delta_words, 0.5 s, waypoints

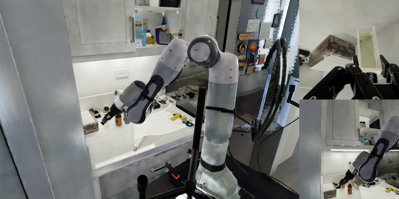R -261 522 918, -63 74 24, -35 1 -94, 38. Camera 678, 0 39 92, 100 0 0

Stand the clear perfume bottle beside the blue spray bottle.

R right 2 up 1 near 3 tipnear 1 tipright 1 close 38
